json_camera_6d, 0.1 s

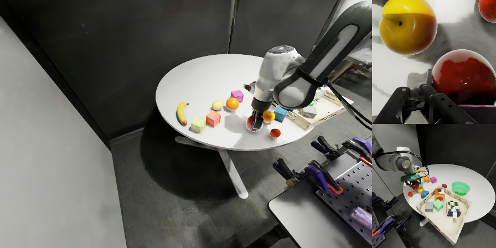R 324 1 721, 8 68 73, -27 72 -64, 72. Camera 574, -8 -68 -73
{"arm": {"position": [0.324, 0.001, 0.721], "rotation": [0.960, 0.144, -0.239, -0.268, 0.718, -0.642], "gripper": 0.072}}

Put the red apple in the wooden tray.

{"arm": {"position": [0.324, 0.001, 0.719], "rotation": [0.960, 0.144, -0.240, -0.268, 0.717, -0.643], "gripper": 0.032}}
